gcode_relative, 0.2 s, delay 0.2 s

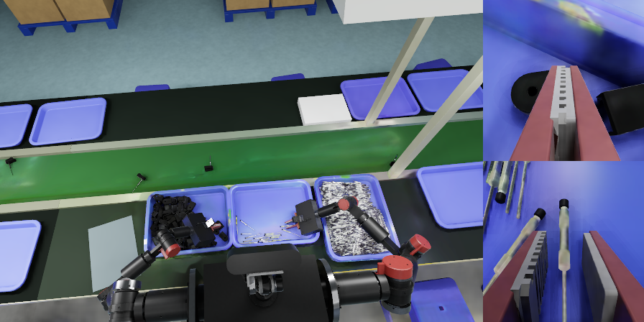R 346 -183 12, 1 71 -70, 100 4 5, 18. L 361 148 40, 30 -66 -68, -90 -43 2, 0. Camera -99 41 1347, 52 -2 -85, -8 -100 -3

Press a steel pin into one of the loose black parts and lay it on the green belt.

T1 G91 G1 X0.1 Y0.6 Z0.4 A0.2 B0.0 C0.0 S0.0
